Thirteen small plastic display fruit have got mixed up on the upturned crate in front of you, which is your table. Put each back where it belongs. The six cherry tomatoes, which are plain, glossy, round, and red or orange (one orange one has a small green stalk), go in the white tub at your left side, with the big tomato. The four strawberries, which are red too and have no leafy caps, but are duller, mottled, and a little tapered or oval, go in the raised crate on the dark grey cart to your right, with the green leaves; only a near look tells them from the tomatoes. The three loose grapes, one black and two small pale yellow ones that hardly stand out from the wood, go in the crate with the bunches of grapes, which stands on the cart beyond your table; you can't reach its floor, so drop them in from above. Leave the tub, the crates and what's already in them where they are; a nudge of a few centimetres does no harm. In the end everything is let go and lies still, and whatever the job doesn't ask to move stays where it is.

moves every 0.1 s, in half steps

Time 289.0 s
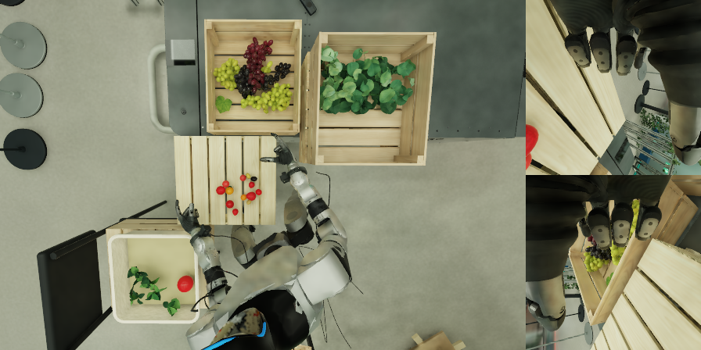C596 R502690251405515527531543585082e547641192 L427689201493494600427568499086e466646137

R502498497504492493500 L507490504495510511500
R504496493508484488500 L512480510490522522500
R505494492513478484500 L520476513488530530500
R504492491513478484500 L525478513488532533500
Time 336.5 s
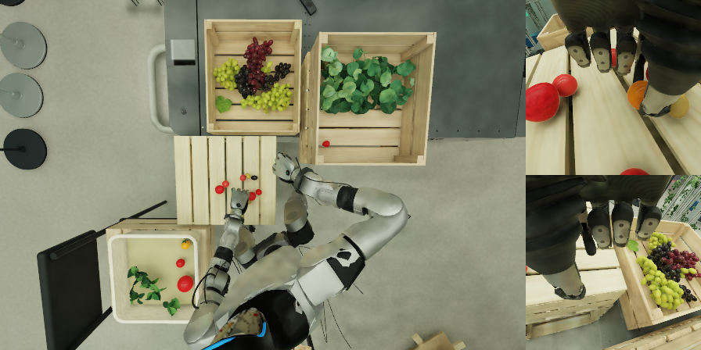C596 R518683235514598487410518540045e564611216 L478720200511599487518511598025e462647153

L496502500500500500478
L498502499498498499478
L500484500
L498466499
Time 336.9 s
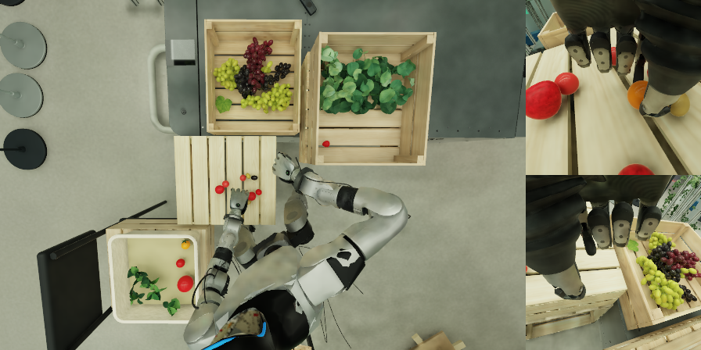C596 R518683235514598487410518540045e564611216 L477719199511598486517512598025e461647151

L502436504
L506416509
L508436510
L510464511
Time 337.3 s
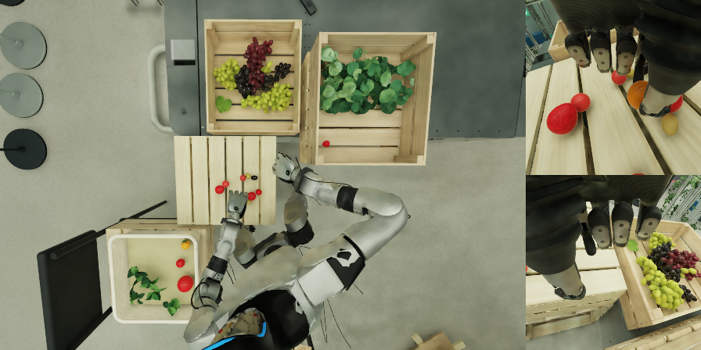C596 R518683235514598487410518540045e564611216 L477708199512598486517512598025e456646145

L504490505
L501496503
hold
hold
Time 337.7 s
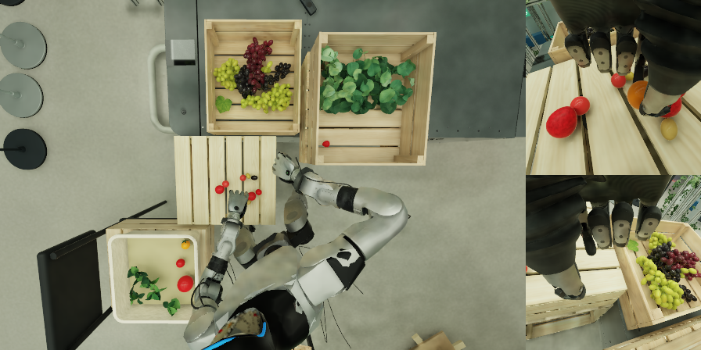C596 R518683235514598487410518540045e564611216 L478708200513598486517511598025e456646145

hold
hold
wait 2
L473490490502500504490
L446480480504498505490
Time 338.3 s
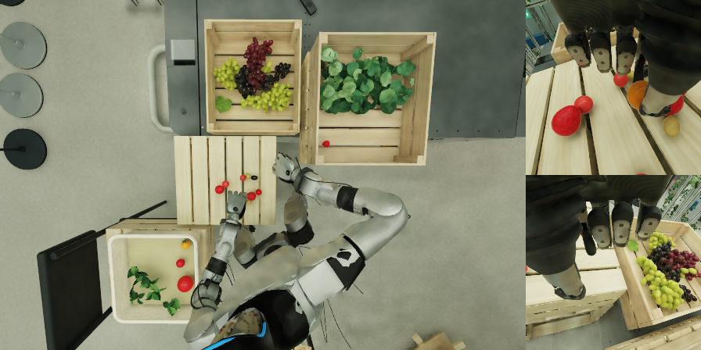C596 R518683235514598487410518540045e564611216 L475707198510599487517511598025e454645143

L431470477504496505490
L437464483506496502490
L439462484506496502490
L437460483506496502490
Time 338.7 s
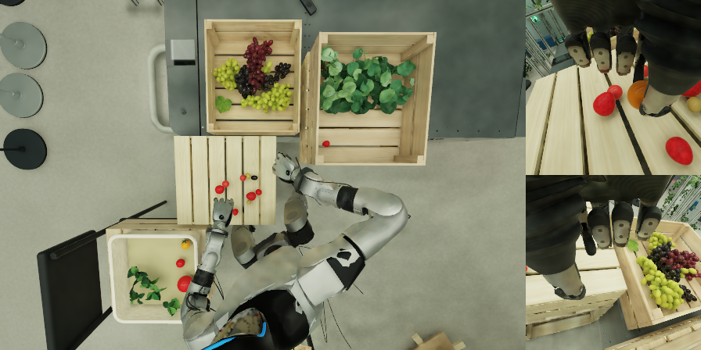C596 R518683235514598487410518540045e564611216 L462702193506599488515511598025e447640136

L437458483508494503490
L437456483507494504490
L437456483507494504490
L434456481504494505490
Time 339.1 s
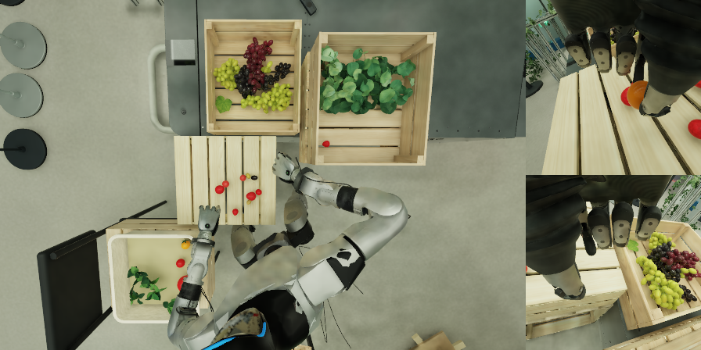C596 R518683235514598487410518540045e564611216 L451695188503599490512509599025e441632131

L435458479504494505490
L433458478506494506490
L432460476506494506490
L431460474506494506490
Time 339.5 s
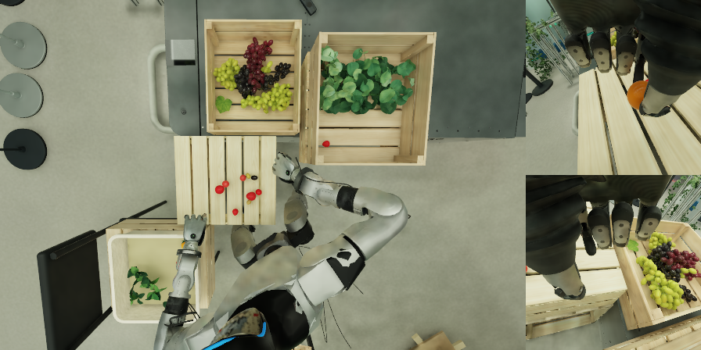C596 R518683235514598487410518540045e564611216 L440689182500600491509509599025e436623126

L430464472506492506490
L430466469506492509490
L429470466505492510490
L424472463504490512490
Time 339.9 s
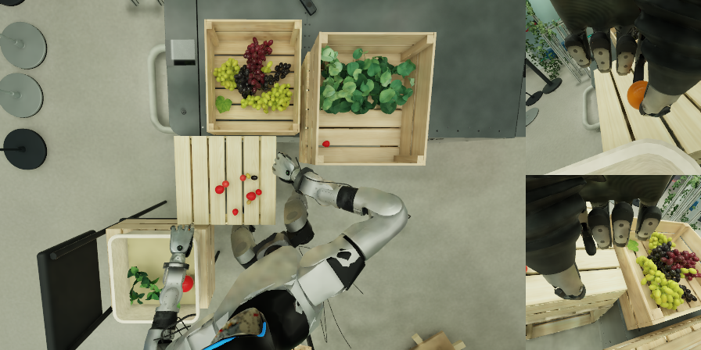C596 R518683235514598487410518540045e564611216 L430684174496600492506509599025e434614123

L421478461504490512490
L420482458503488514490
L420488454502488516490
L423494450502488516490
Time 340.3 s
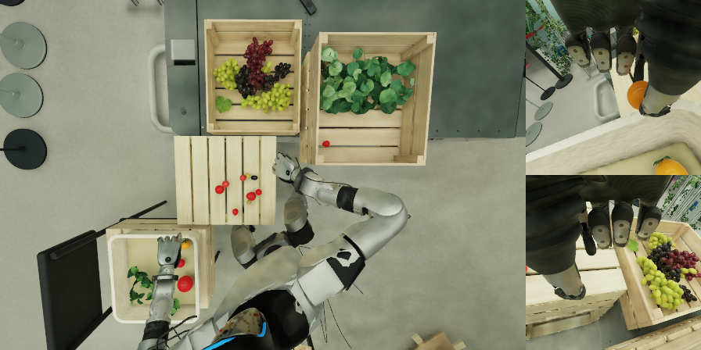C596 R518683235514598487410518540045e564611216 L419683166491599491500509600025e433608122

L422500447501488517490
L424506444501488517490
L428516442500486519490
L434524436498486518490
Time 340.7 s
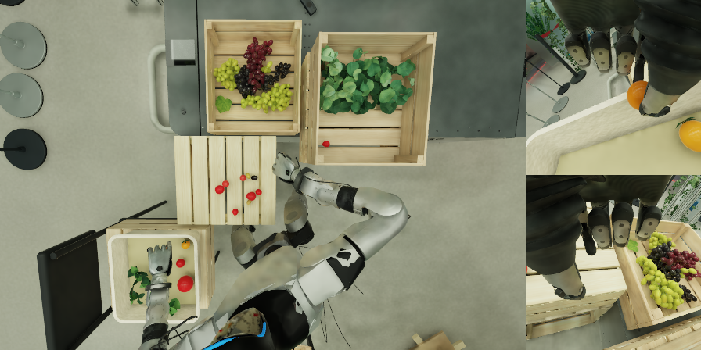C596 R518683235514598487410518540045e564611216 L409685157484598493492506600025e435610121

L439534437495486518490
L439540437493484519490
L446548446490484520490
L452546452488486518490
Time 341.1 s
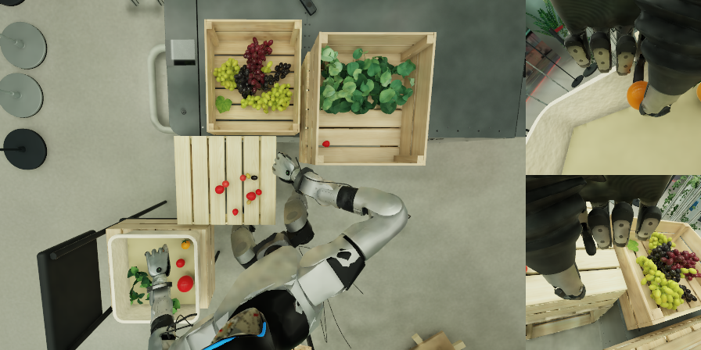C596 R518683235514598487410518540045e564611216 L402694151476597490484506598025e437620122

L461538458489488517490
L465530466489488514490
L472524473490488512490
L475520479492490512490
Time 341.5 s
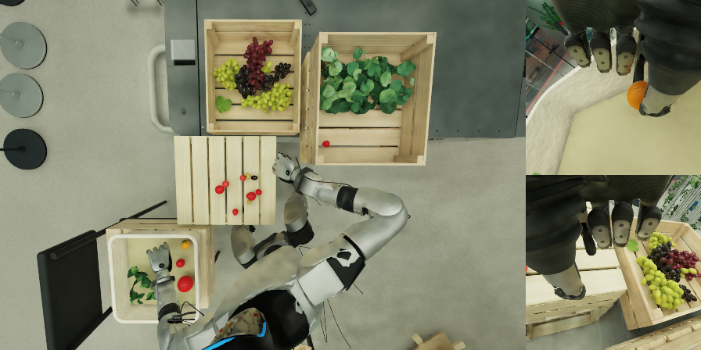C596 R518683235514598487410518540045e564611216 L399700150472595486479508597025e439627126

L478516479493492510490
L480512480492494509490
L480510480492494509490
L482510484493492507490
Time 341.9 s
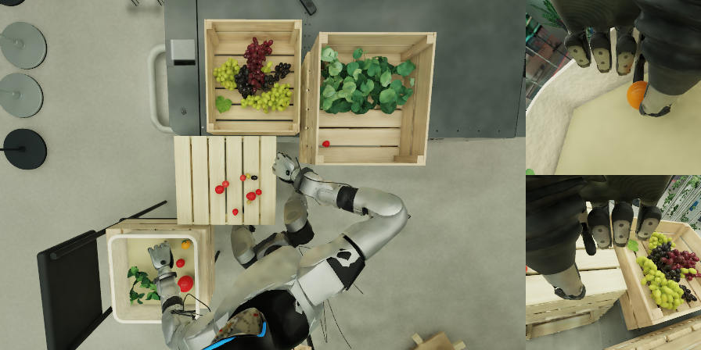C596 R518683235514598487410518540045e564611216 L397704150469594484475509597025e440631130

L483506482494492506490
L484502480494494506490
L488500482496496507490
L488498485497496505527
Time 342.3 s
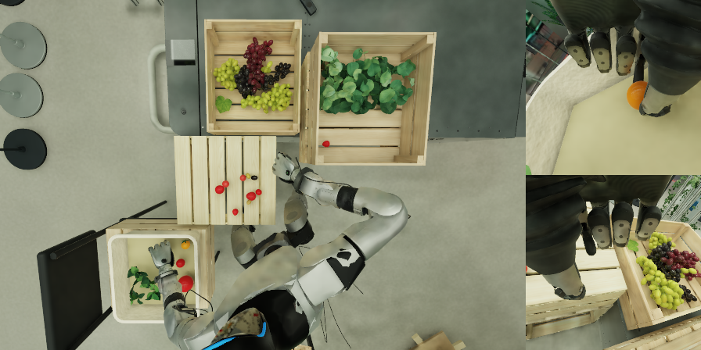C596 R518683235514598487410518540045e564611216 L397706149467593482473509596025e440633132

L486496484497496505527
L486496484496498502520
L488496485496498502505
L491496485
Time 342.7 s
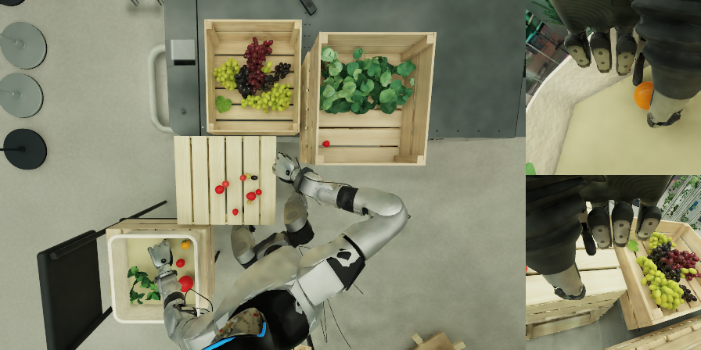C596 R518683235514598487410518540045e564611216 L396705149467593482473510596044e440633133

L493496488
L494496491
L494496494
L496498495
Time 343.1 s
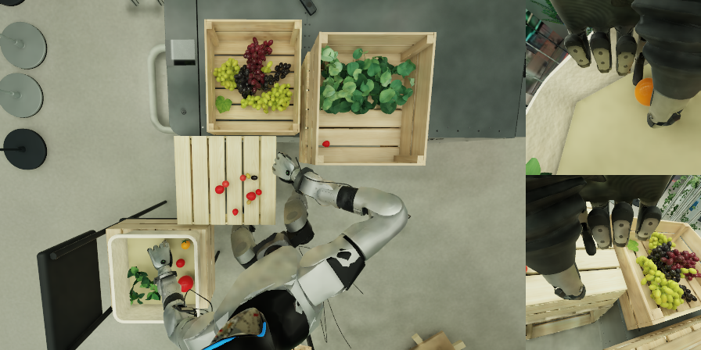C596 R518683235514598487410518540045e564611216 L396705148467592481473510596044e440633132

L497498498
hold
hold
hold
R484510487500496500500 L499472502
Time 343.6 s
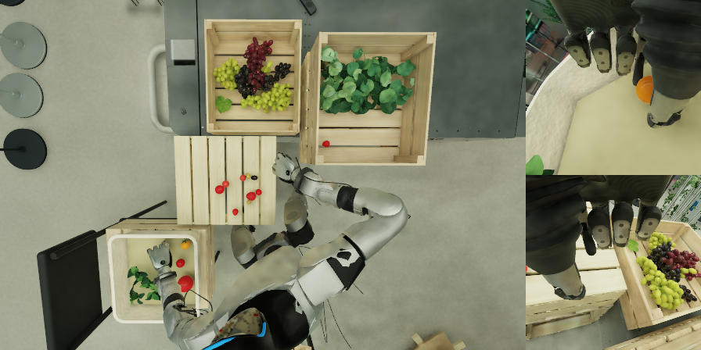C596 R518683235514598487410518540045e563612216 L395704147466592479473511595045e440632131

R469520475501494503500 L499444502
R465524470503490502500 L494426517508510495500
R471522472504490500500 L491424540516520486500
R476516478503492499500 L487436532513522484500
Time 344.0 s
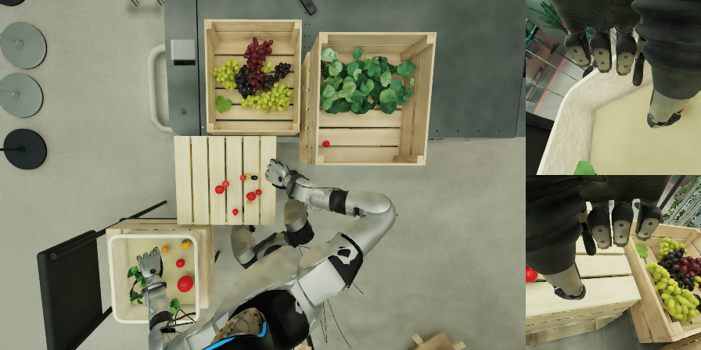C596 R512686230513598488408516536045e562617215 L393693147466592482478511597045e437621124

R472518473503492499500 L510446540509522482500
R467520469504492500500 L528452549506522480500
R476514478503492499500 L527468543504516486500
R477514476503492499518 L533478545503514488500
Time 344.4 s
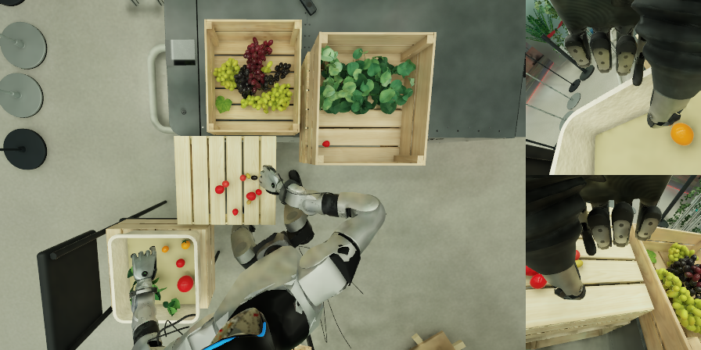C596 R507689225512599489407515533045e559623213 L394684153473595488492510599045e433612124

R470518469502492501518 L540480552501514487500
R461522461503490502509 L548480562500516486500
R461522461504490500500 L555488566500516486500
R462522459504488500500 L556494565500516488500
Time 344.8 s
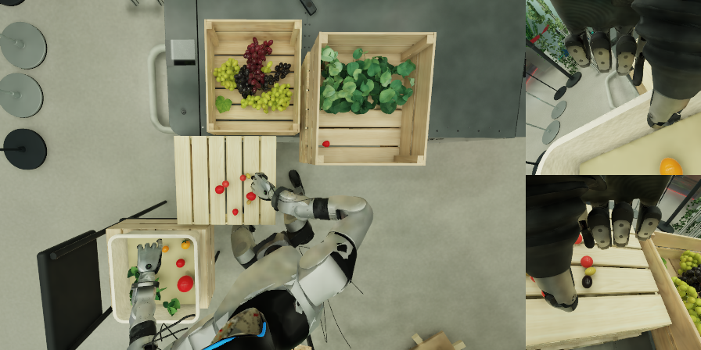C596 R499693218511599491405513528062e555630210 L403681162480597489503512599045e431608125

R463524457504488500500 L556496565500516488500
R464524456504488500500 L555502562499516490500
R464524456504490500500 L558508561498516489500
R463524457504490500500 L563514557498516489500
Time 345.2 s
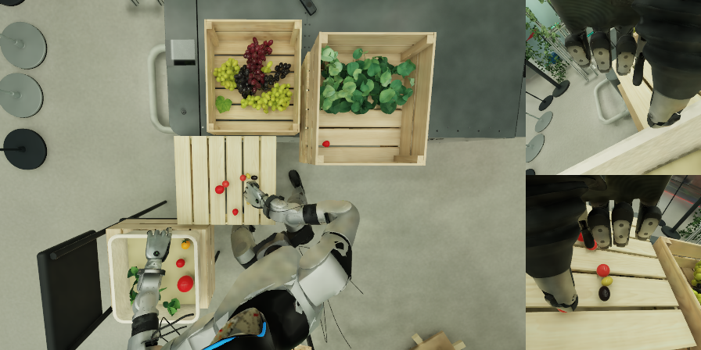C596 R492697211511599493403512523062e549636207 L412682173485598490512512599045e430610127

R463524455504488500500 L562516555498516489500
R478516471503492499500 L542512534498512492500
R481514471503492499500 L538510529500512493500
R478512471503492499500 L540510530500510493500
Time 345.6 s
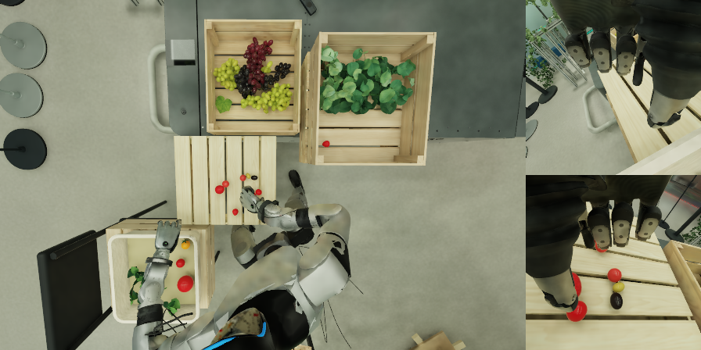C596 R488700206512599495403512520062e545639204 L419684180489599489519513597045e430615129

R474512467503492499500 L544510535500510493500
R482506476502492501500 L530504524500508496500
R487506480502494501500 L526502519499508497500
R484502478501494503500 L525502521502506497500
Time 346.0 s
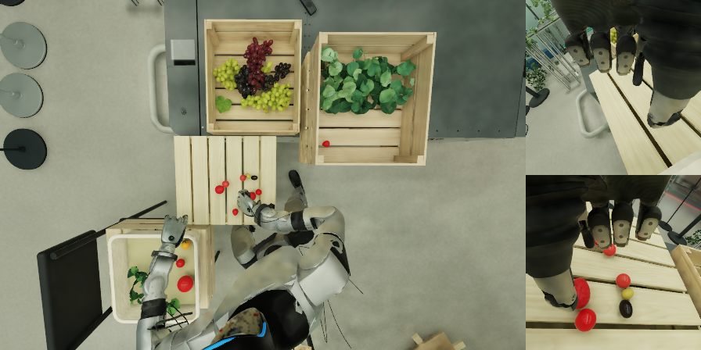C596 R485702203512599497402513518062e542641202 L424685183491599489523513596045e431617130

R485504479502494501500 L525500523502506497500
R485502479502494501500 L523500520502506497500
R487502480502494501500e482504505 L521498519502506497500
R486502481502494501500e483502508 L521500519502506497500
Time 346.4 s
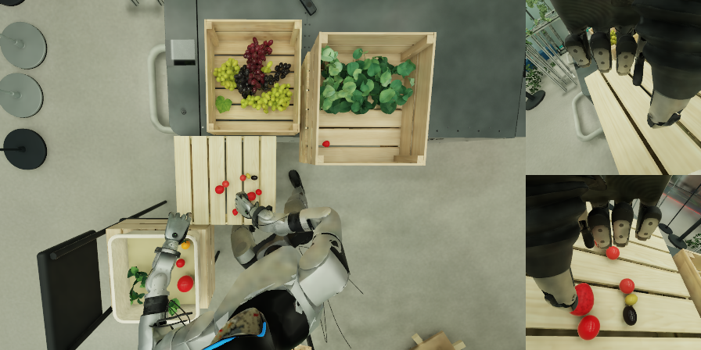C596 R484702202512599499402512517062e540642201 L426686185492599488525513596045e431619131

R489504476 L521498519504506498500
R492504476 L521498519504506498500
R494500484 L516498515
R497500486 L510496514
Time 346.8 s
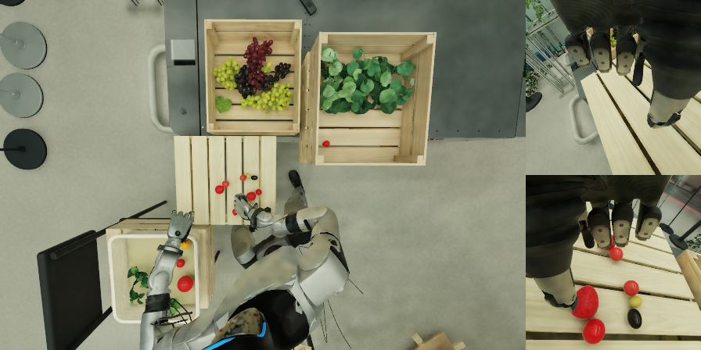C596 R482703200512599499402512516062e538643201 L429686186492599488527513595045e431620132

R496498488 L507496512
R496498488 L507494512
R496498488 L507494512
R495498492 L507494512
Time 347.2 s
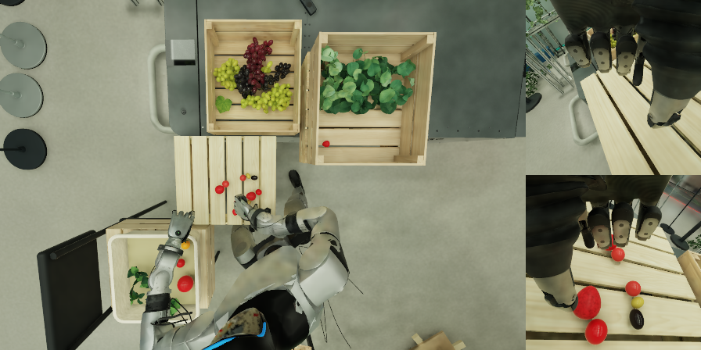C596 R482703199512599499402512516062e538643201 L429686186493599489527513595045e431620132

R496498495 L505496508
R498498496 L503498507
L501498506
hold
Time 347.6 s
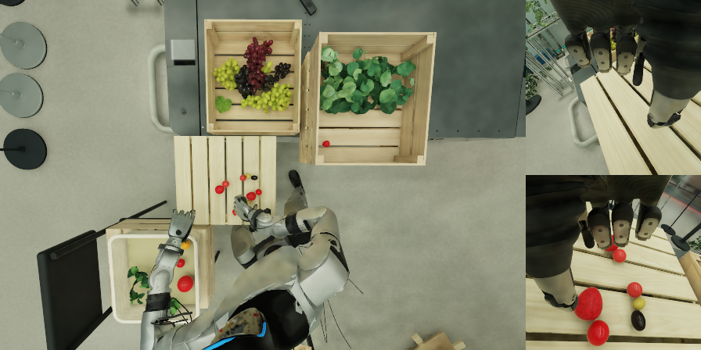C596 R482703199512599498402512515062e538643201 L430686187493599490528512595045e431621132

hold
hold
R510518514
R522538529
R526556533
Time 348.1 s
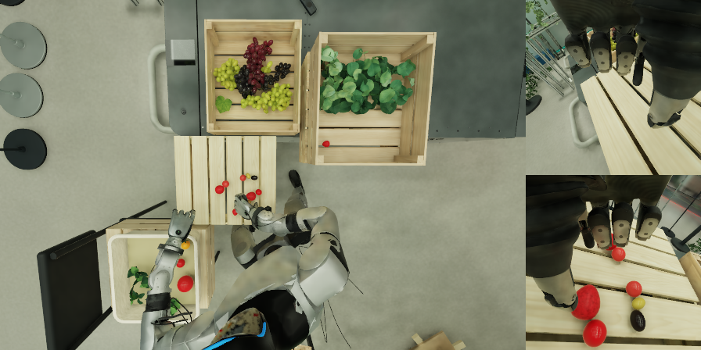C596 R483706201510599499402510514062e537643201 L430686187493599490528512595045e431621132

R527562532
R519558522
R512552510
R510542507
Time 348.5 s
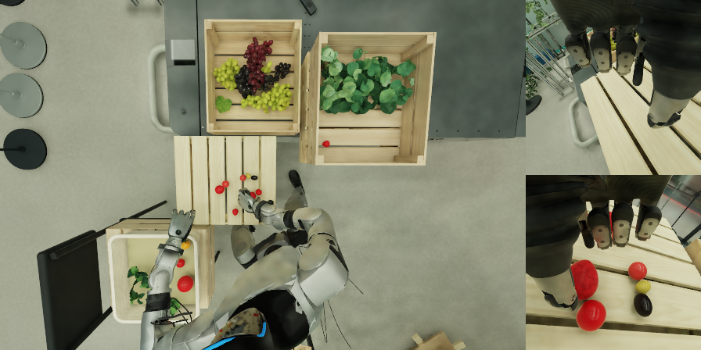C596 R485715203510599499402510514062e534644199 L430686187493599490528512595045e431621132

R512536508
R510524507
R508518503
R508510503498500499483
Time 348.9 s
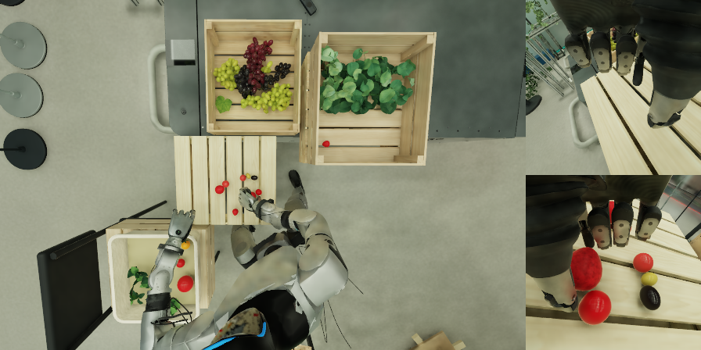C596 R485719203511599499402511514059e531645197 L430686187493599490528512595045e431621132

R505506503498500499483
R505504503498500499493
R505502503
R505504503
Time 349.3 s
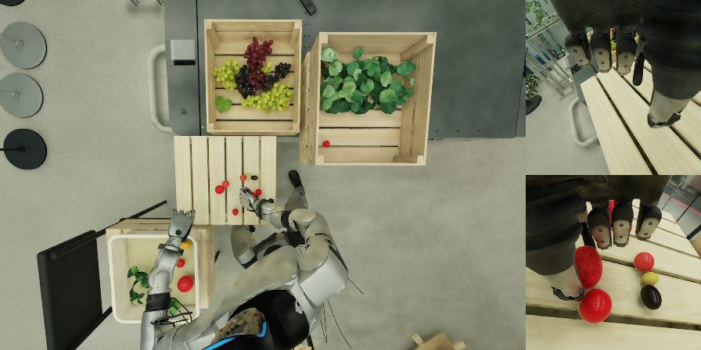C596 R485719204511599499401511513048e531645198 L430686187493599490528512595045e431621132

R505502503
R503502502499502497460
R502502501500502500460
R500500500500502500467
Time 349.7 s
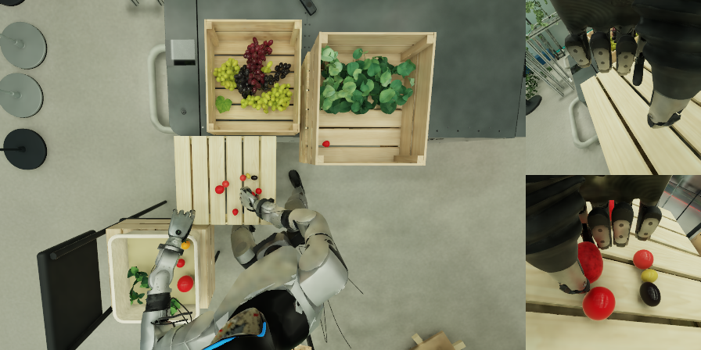C596 R486719204511599498402512514036e531644198 L430686187493599490528512595045e431621132

R500500500500500500467
R502500501500500500467
R501482498
R501466498
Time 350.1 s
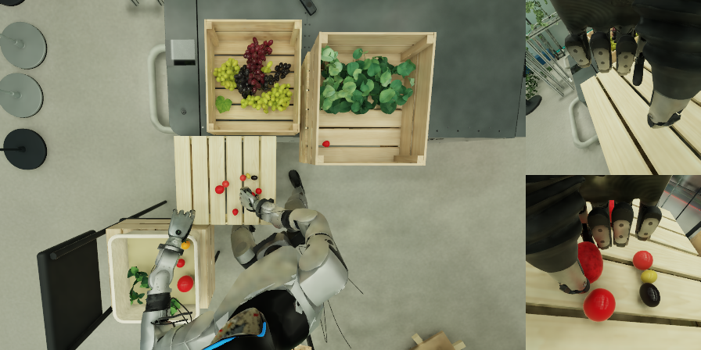C596 R486718204512599498402512515036e532644199 L430686187493599490528512595045e431621132

R496436495
R492418495
R484436487
R487468491
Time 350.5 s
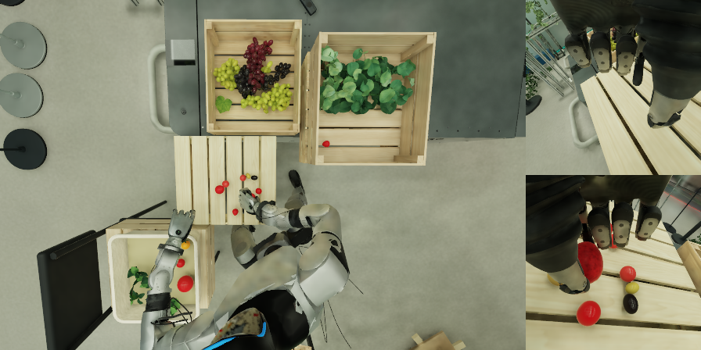C596 R486708204512599498402512515036e539642203 L430686187493599490528512595045e431621132

R495492497
R498496499
R498496499
hold
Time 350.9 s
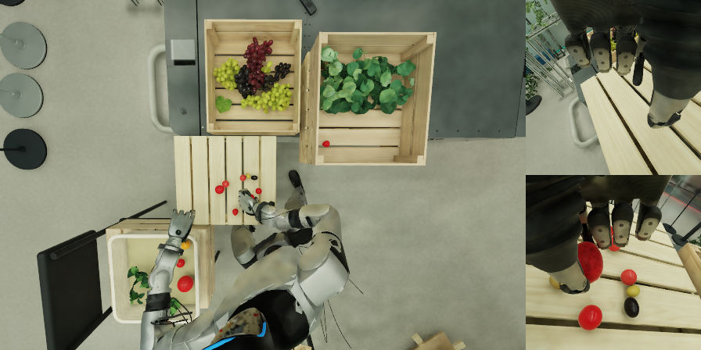C596 R486707204511599497402512514036e539642203 L430686187493599490528512595045e431621132

hold
hold
hold
R518494521501504498490
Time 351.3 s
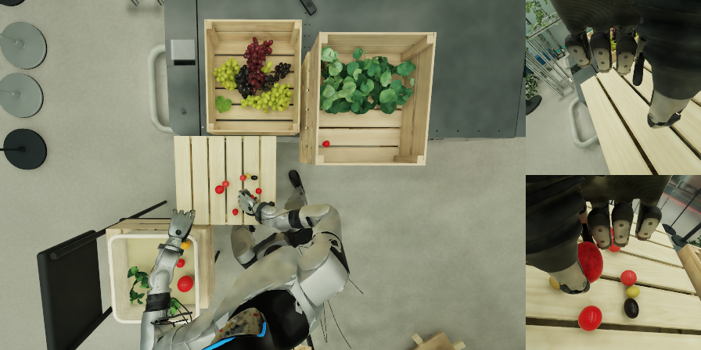C596 R486707204511599498402511514036e540641204 L430686187493599490528512595045e431621132

R535486542499506497490
R542478553499508497490
R540474552497510498490
R536468552497510501490
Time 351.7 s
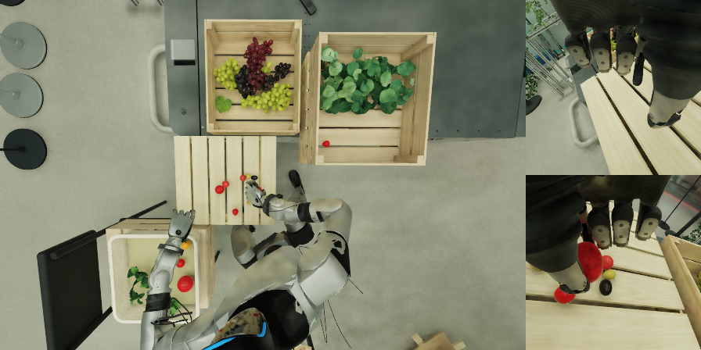C596 R494703213514599499403514518036e546637208 L430686187493599490528512595045e431621132

R539466551498510499490
R535462549498510499490
R535460549498510499490
R535458549498512499490
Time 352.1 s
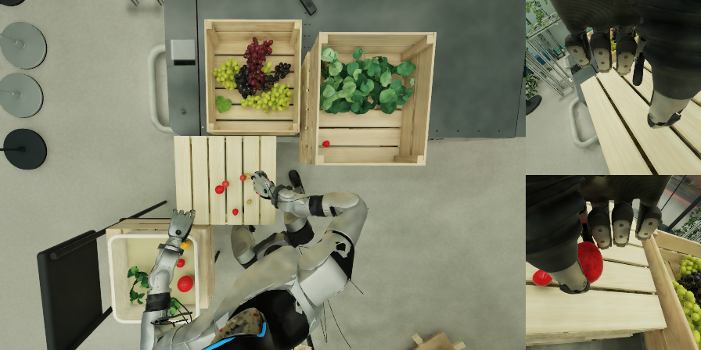C596 R501698221515599499404515523036e552631213 L430686187493599490528512595045e431621132

R537456550498512499490
R534454551499512497490
R536454552499512497490
R537454550499512497490
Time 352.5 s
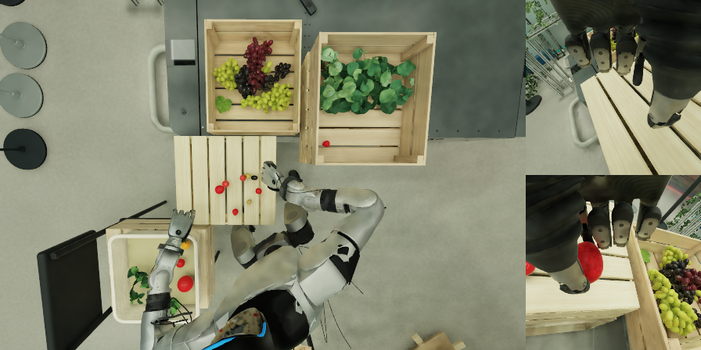C596 R510689231519598498406519530036e558621217 L430686187493599490528512595045e431621132

R539454551501512498490
R537454550501512498490
R539456551501514498490
R541456550503514499490
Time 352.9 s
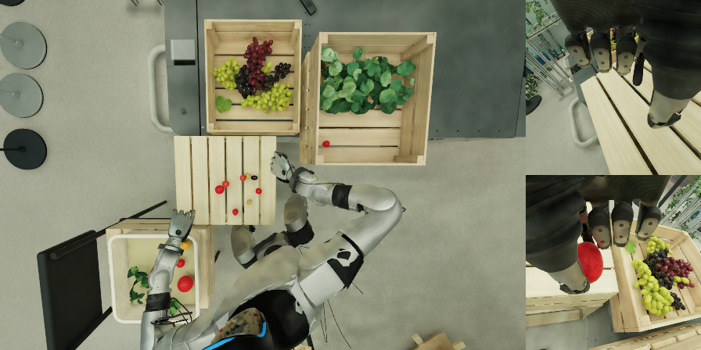C596 R517683238522598497409521535036e561612218 L430686187493599490528512595045e431621132

R543456551503514499490
R546458554504514498490
R546460554504516498490
R551464554504516498490
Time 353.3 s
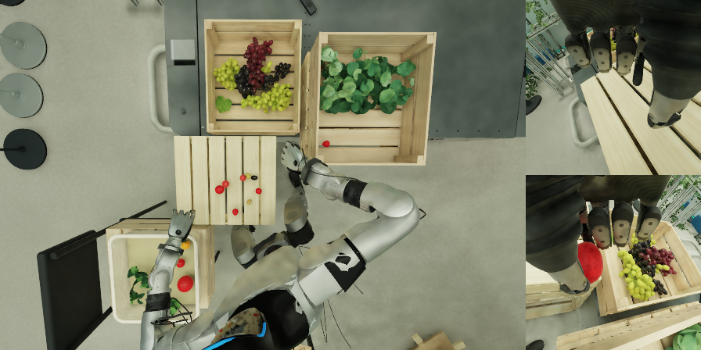C596 R527676246524597496413524543036e563601219 L430686187493599490528512595045e431621132

R554466556505518496490
R557470556507518497490
R560472555507518497490
R566478557508520495490
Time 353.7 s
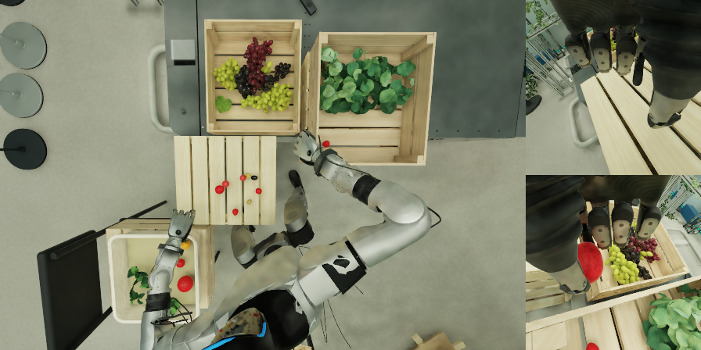C596 R537672253527596495418526551036e563595219 L430686187493599490528512595045e431621132

R567480558508520495490
R571488555509520494490
R575492553509522494490
R576504549509522494490
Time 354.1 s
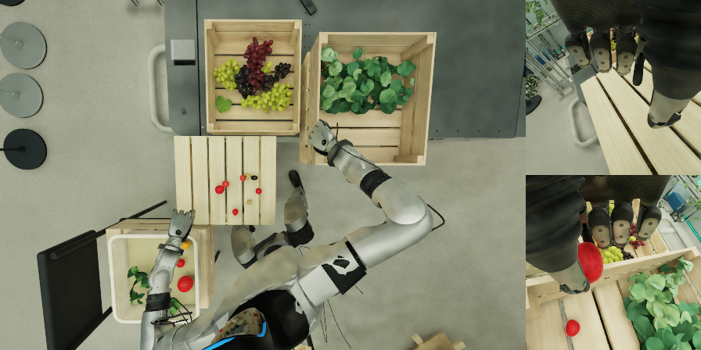C596 R549672260529595494425527560036e563595219 L430686187493599490528512595045e431621132

R576512544509524494490
R574522543510524492490
R572526544513524491490
R568534539512524489490
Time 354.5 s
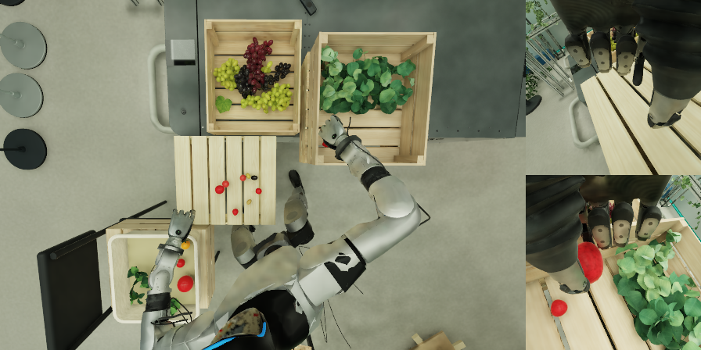C596 R559680263531595492434528570036e563603219 L430686187493599490528512595045e431621132

R567538533512524489490
R556546527513522487490
R552550522513522487490
R543548518513522487490
